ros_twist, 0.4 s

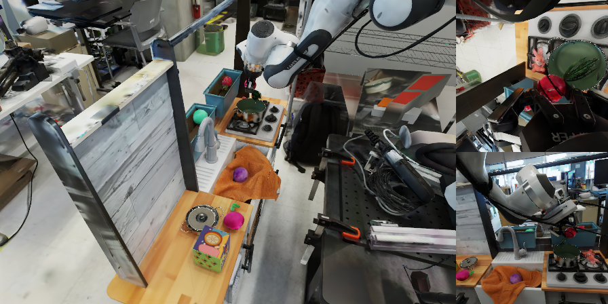R 698 -436 344, 20 -51 -84, -7 85 -53, 53. Camera 437 581 883, 25 -71 -66, -94 -34 1

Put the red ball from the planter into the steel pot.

twist: {linear: {x: -0.012, y: 0.001, z: -0.096}, angular: {x: 0.00, y: 0.00, z: -0.01}}
gripper: {position: 0.013}
